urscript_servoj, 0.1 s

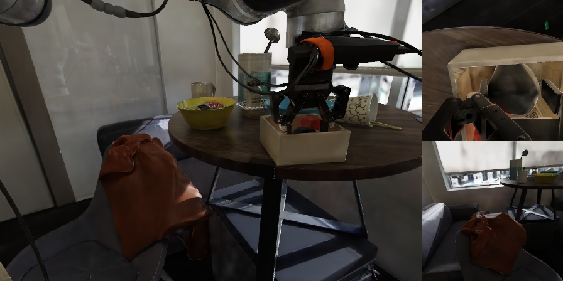R joints -32 32 -17 -74 10 108 -82, 520 -507 38, 3 -3 -100, -56 83 -4, 65. Camera 67 -609 209, 75 56 -36, 58 -81 -5
servoj([-0.5658, 0.5569, -0.2905, -1.2889, 0.1691, 1.8792, -1.4359])
rq_move(65)

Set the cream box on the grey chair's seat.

servoj([-0.5690, 0.5574, -0.2904, -1.2790, 0.1706, 1.8665, -1.4361])
rq_move(64)
